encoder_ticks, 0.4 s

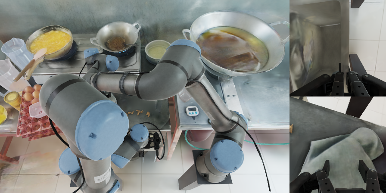R joints -29 -134 -72 -80 114 -141, 356 277 49, -47 -2 -88, -27 96 12, 58. L joints -131 -106 -159 -2 93 48, 119 42 -62, 7 0 -100, -100 -1 -7, 5. Camera -166 3 930, 54 2 -84, -1 -100 -3
1714,522,1233,1138,3342,445,58,555,843,237,2028,3104,2590,5

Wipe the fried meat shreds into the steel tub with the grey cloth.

1715,521,1229,1142,3342,444,58,555,843,237,2028,3104,2590,0
